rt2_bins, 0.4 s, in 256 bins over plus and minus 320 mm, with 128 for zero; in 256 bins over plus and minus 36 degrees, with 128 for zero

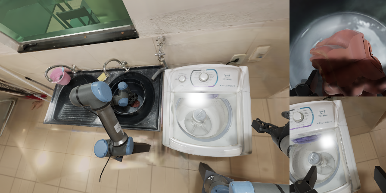R 369 -434 437, 50 2 -87, 0 -100 -2, 87. L 422 433 -160, -20 -2 -98, -87 45 17, 87. Camera 192 -156 1120, 23 35 -91, 30 -91 -28

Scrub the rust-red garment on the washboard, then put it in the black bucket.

0 128 128 128 128 128 128 0 128 128 133 129 124 130 1
